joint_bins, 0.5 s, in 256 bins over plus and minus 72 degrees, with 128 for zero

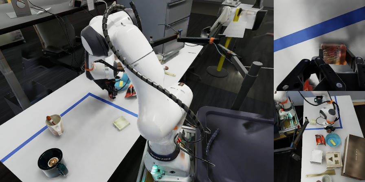R joints -22 38 -22 -117 30 151 60, 420 403 20, 1 1 -100, 60 80 1, 49. Camera -412 -4 797, 75 20 -63, 26 -97 0

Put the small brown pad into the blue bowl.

128 128 127 128 129 128 127 26
